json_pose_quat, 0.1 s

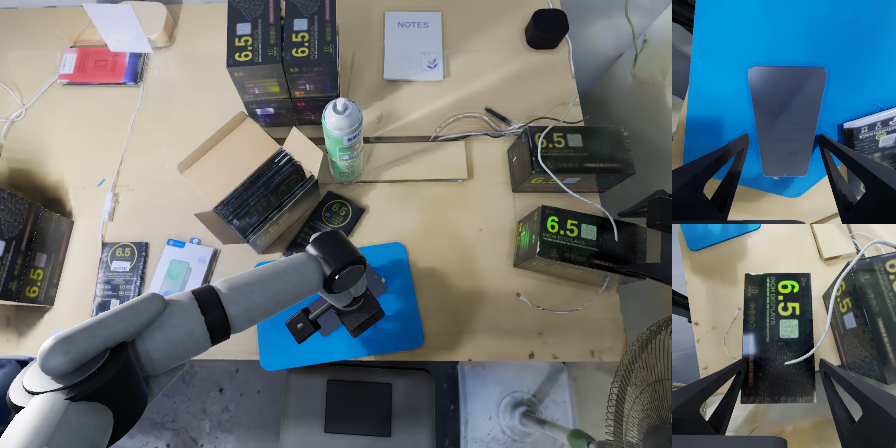R 450 -403 114, 12 53 -84, 98 -19 2, 89. L 343 45 16, -1 0 -100, 77 63 0, 83. Camera 267 35 750, 29 5 -96, 6 -100 -4
{"right": {"position": [0.450, -0.403, 0.114], "rotation": [0.174, -0.739, -0.611, -0.223], "gripper": 0.089}, "left": {"position": [0.343, 0.045, 0.016], "rotation": [0.004, -0.428, -0.904, 0.000], "gripper": 0.083}}

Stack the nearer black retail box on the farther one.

{"right": {"position": [0.447, -0.392, 0.097], "rotation": [0.181, -0.739, -0.612, -0.217]}, "left": {"position": [0.344, 0.045, 0.017], "rotation": [0.004, -0.429, -0.903, -0.004]}}
